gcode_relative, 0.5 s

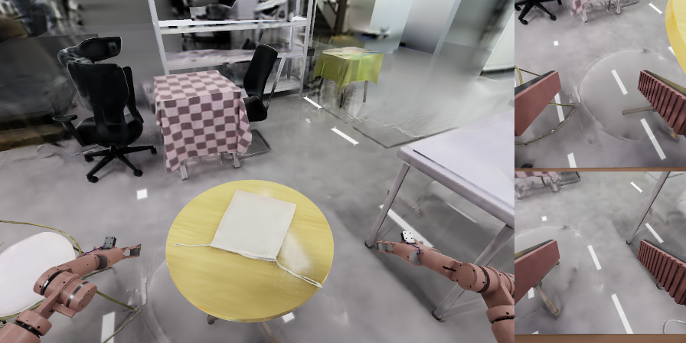R 586 -460 27, 76 -1 -65, 0 -100 2, 81. L 571 453 11, 74 2 -68, 2 -100 -1, 81. Base. Camera 56 0 740, 79 0 -61, 0 -100 0

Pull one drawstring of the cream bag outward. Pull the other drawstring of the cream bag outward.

M100 (base) 21.3 13.0 -0.6
